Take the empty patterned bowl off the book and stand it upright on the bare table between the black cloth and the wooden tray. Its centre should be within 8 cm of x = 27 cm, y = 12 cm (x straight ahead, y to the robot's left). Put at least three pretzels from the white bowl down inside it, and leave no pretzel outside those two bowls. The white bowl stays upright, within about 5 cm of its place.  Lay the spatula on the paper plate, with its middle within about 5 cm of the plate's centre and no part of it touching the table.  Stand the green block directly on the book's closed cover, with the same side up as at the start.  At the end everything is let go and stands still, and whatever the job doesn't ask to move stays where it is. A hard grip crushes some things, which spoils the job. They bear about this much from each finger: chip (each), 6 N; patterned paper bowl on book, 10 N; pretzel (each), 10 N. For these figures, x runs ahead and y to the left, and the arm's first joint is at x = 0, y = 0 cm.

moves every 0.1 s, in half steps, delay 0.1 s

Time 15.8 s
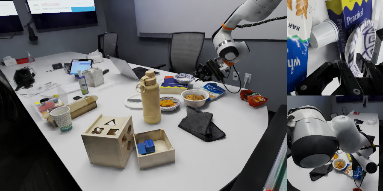C526 R575607514432561541450421536028e624486406

R470514527
R480510520
R488508514
R494510508
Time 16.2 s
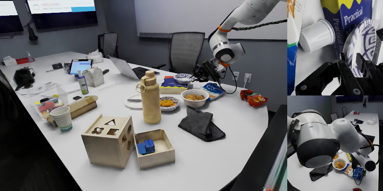C526 R571609517432561541451421536028e622490408

R497514505
R498516504500498497486
R499514501500498497486
R500512500500498497490
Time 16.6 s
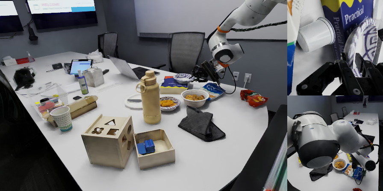C526 R571610518432561541450421535020e621491408

R500506500
hold
hold
hold
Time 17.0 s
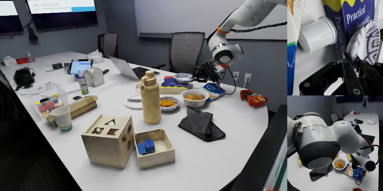C526 R571610518432561541450421535014e621492408

hold
R500494497
R500484497
R501466499
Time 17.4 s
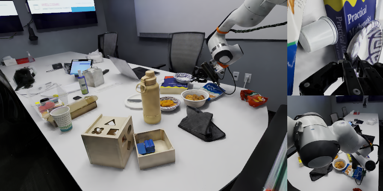C526 R571611518433562541449421535014e620492408

R503448497497500497500
R502422496495500488500
R502402490493498480500
R500418482492498483500
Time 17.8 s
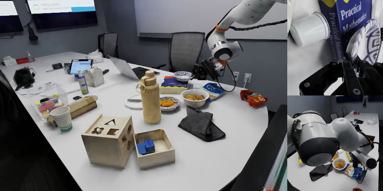C526 R571606521434563541448422535014e619489408

R500442473494498487500
R505472466493498493500
R513494464493498495500
R516502467493500498500
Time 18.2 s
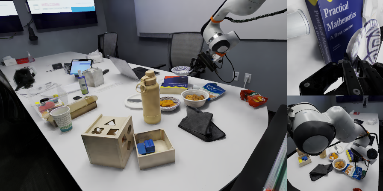C526 R569597522438567540443426535014e615482406

R512498471
R504492475
R500490482
R499490487
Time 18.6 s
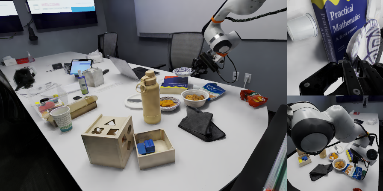C526 R571598519439569539442427537014e615480406

R499494493
hold
hold
R496502504
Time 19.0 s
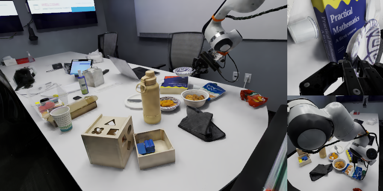C526 R571597517439569538442428537014e616478405

R494500505
R494500505
R497502505
R497502505
R500502506
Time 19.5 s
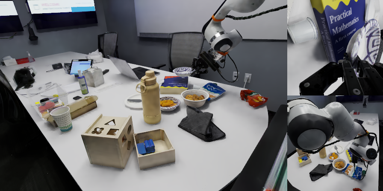C526 R571597517438569538442428537014e616478405

R500504506
R498504504
R498504504
R498504504
R500502506
R498502507
R498500507
R500500506
hold
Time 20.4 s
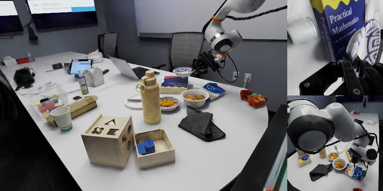C526 R571597518438569538442427537014e616479405

hold
hold
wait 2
R495498453501488499500
R489496407501476499500
